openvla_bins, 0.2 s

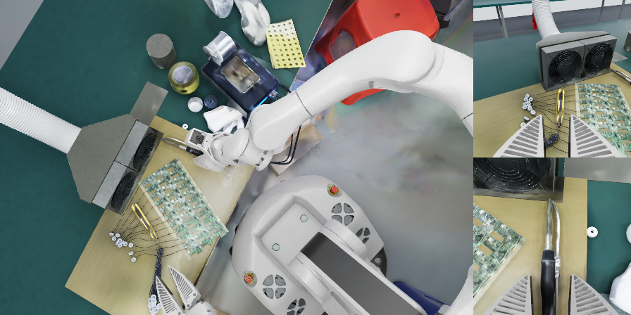R -107 -16 1068, -40 1 92, 35 -92 16, 44. L -172 295 890, -55 -55 63, 77 -63 11, 30. Camera 1074, 0 -17 -98

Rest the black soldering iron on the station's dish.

127 128 129 128 128 128 91 128 128 128 128 128 128 63
